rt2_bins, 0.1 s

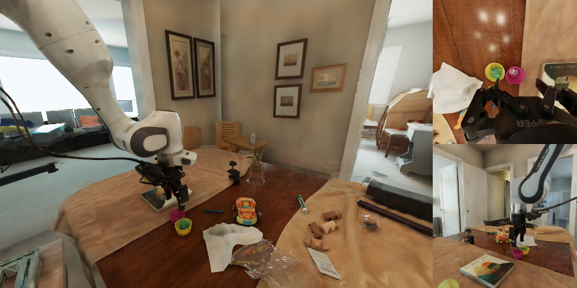R 471 56 77, 0 0 -100, -4 100 0, 88. Camera 232 -455 476, 63 72 -29, 75 -66 -1

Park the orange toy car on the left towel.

0 128 128 128 128 128 128 0
